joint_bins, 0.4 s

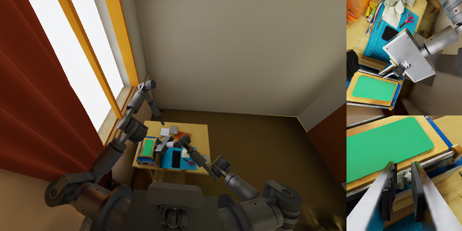R joints 147 -102 -123 -44 31 59 -18, 501 189 155, 31 66 -68, 90 -43 -1, 13. L joints -24 111 -41 34 -76 103 46, 571 138 418, -28 -45 -85, -81 -35 46, 96. Camera -103 4 1277, 65 4 -76, 8 -100 1

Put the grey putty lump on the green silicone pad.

152 107 106 178 159 106 114 30 128 128 128 128 128 128 128 255
